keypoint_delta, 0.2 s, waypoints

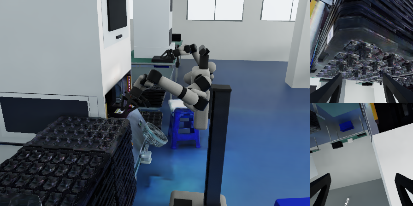R 61 385 2048, -92 38 14, -25 -28 -93, 89. L -155 515 1295, -53 81 -27, 45 -1 -89, 55. Camera 782, 0 34 94, 100 0 0

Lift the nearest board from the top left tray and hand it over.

R500500500 L493512496502499496497499504
